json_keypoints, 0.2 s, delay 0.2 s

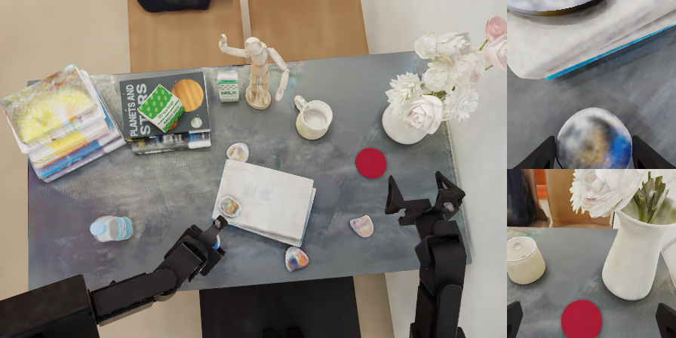R 385 -285 215, 93 0 -36, 0 -100 0, 99. L 293 186 51, 20 -22 -96, -72 -69 1, 55. Camera 315 70 1002, 16 -2 -99, -10 -100 0
{"right": {"points": [273.4, -284.6, 258.9, 385.4, -225.7, 215.0, 384.9, -344.7, 215.2]}, "left": {"points": [268.9, 211.9, 165.5, 265.2, 160.0, 51.0, 319.9, 212.0, 50.5]}}

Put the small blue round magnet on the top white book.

{"right": {"points": [273.6, -284.3, 258.7, 385.6, -225.4, 214.8, 385.0, -344.5, 215.0]}, "left": {"points": [272.4, 189.1, 214.1, 281.1, 145.7, 99.9, 316.2, 179.6, 100.1]}}
